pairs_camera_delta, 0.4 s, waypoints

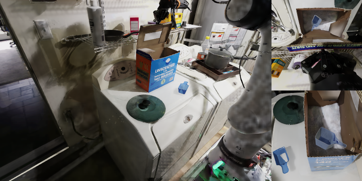R 143 -442 882, -26 59 76, -79 32 -52, 0. Camera 564, 2 -82 -58

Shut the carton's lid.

position x=+44 y=+62 z=-26 rotation rx=-4.4 ry=+2.8 rz=-4.0 grip=-1
